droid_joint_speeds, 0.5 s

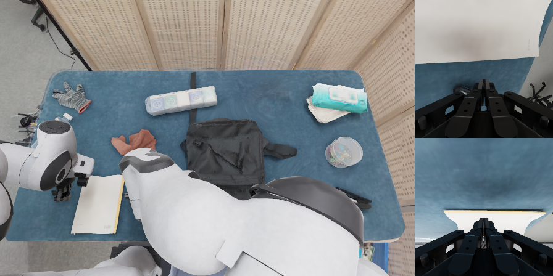R joints 56 26 9 -128 127 155 -19, 233 295 56, -5 74 -67, -100 -6 1, 1. L joints 10 8 27 -155 45 140 34, 216 519 53, -45 29 -84, -89 -20 41, 2. Camera 157 8 853, 36 4 -93, 7 -100 -1

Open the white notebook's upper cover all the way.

[-0.01, 0.00, 0.01, 0.00, 0.00, 0.00, 0.00, 1.00, 0.00, 0.00, 0.00, 0.00, -0.01, 0.00, 0.01, 0.98]
